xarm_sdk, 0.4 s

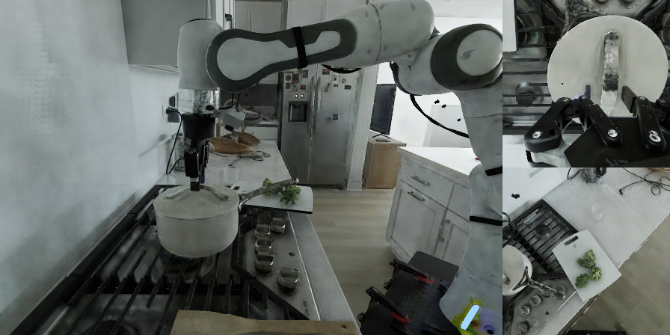R 546 437 197, 3 3 -100, -68 73 0, 48. Camera 51 754 421, 67 -68 -30, -70 -71 2
arm.set_servo_cartesian([546.0, 437.4, 197.4, -179.8, 2.5, -136.8])
arm.set_gripper_position(465)

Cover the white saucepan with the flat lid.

arm.set_servo_cartesian([542.7, 440.1, 256.5, -180.4, 2.6, -136.8])
arm.set_gripper_position(849)
